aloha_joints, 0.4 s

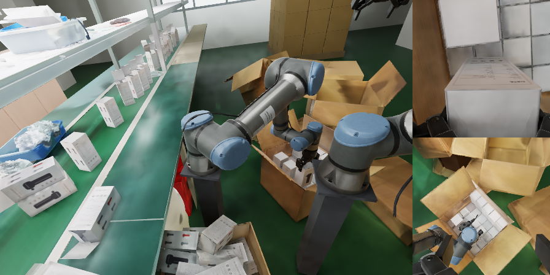R joints -73 -53 -111 -77 82 15, 367 -312 1174, 50 1 -87, -1 -100 -2, 87. L joints -127 -166 -88 -17 90 -72, 408 -231 371, -1 0 -100, 56 -83 -1, 74. Camera -565 2 1326, 75 30 -59, 27 -95 -13
[-2.218, -2.890, -1.542, -0.293, 1.572, -1.263, 0.85, -1.271, -0.920, -1.940, -1.348, 1.435, 0.267, 1.00]

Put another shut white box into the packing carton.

[-2.203, -3.002, -1.483, -0.233, 1.572, -1.367, 0.84, -1.271, -0.920, -1.940, -1.348, 1.435, 0.267, 1.00]
